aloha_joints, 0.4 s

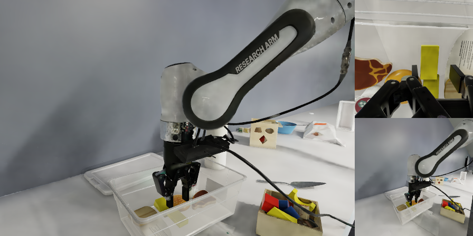R joints 6 14 21 -120 -7 133 36, 512 253 66, -1 0 -100, 7 100 0, 48. Camera 154 592 381, 72 -67 -19, -68 -74 2
[0.101, 0.242, 0.366, -2.101, -0.119, 2.319, 0.623, 0.55]

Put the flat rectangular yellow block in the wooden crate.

[0.110, 0.240, 0.357, -2.115, -0.126, 2.340, 0.632, 0.55]
